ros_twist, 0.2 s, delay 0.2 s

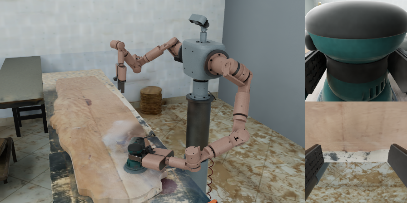R 434 -414 202, 4 0 -100, 1 -100 0, 82. L 571 385 116, 63 -77 -9, -77 -63 0, 65. Camera 949 1673 886, -32 -88 -34, -94 34 0

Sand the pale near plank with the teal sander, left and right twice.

right_twist: {linear: {x: 0.000, y: 0.000, z: 0.000}, angular: {x: 0.00, y: 0.00, z: 0.00}}
right_gripper: {position: 0.082}
left_twist: {linear: {x: 0.009, y: 0.060, z: 0.002}, angular: {x: 0.01, y: 0.02, z: 0.13}}
left_gripper: {position: 0.024}
